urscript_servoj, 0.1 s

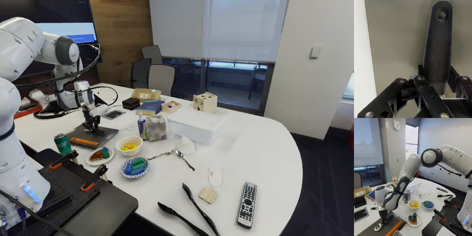R joints 24 62 15 -90 -26 149 -47, 511 411 40, -1 0 -100, -99 -16 1, 36. Camera -60 -619 642, 75 47 -46, 51 -86 -4
servoj([0.4207, 1.0881, 0.2602, -1.5766, -0.4467, 2.5979, -0.8175])
rq_move(152)

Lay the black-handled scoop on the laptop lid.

servoj([0.4418, 1.1280, 0.2449, -1.5301, -0.4465, 2.6041, -0.8257])
rq_move(255)
